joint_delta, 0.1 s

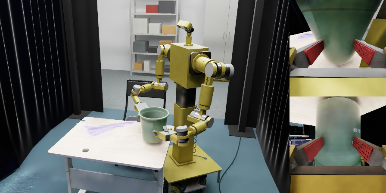R joints -87 97 -126 88 67 -58 -76, 354 92 123, -3 97 -24, -100 -3 -1, 73. L joints -98 -88 64 -86 -75 115 92, 349 275 128, 3 -97 -24, -100 -3 0, 72. Camera 978 1745 959, -32 -88 -34, -94 34 0

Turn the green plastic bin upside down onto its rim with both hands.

R557515525403622504404498 L445528488610453503525499
